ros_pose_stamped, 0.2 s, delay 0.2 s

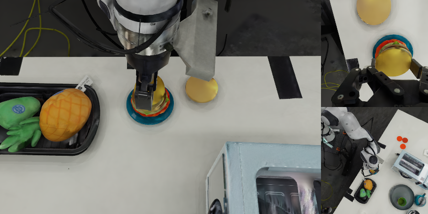R 578 -215 56, -2 -1 -100, 94 -35 -2, 70. Camera 873 -268 564, -44 12 -89, 24 97 1
pose: {position: {x: 0.5777, y: -0.2151, z: 0.0560}, orientation: {x: -0.822, y: -0.570, z: 0.013, w: 0.002}}
gripper: {position: 0.0702}

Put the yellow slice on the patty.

pose: {position: {x: 0.5841, y: -0.2159, z: 0.0546}, orientation: {x: -0.818, y: -0.575, z: 0.000, w: 0.000}}
gripper: {position: 0.0603}
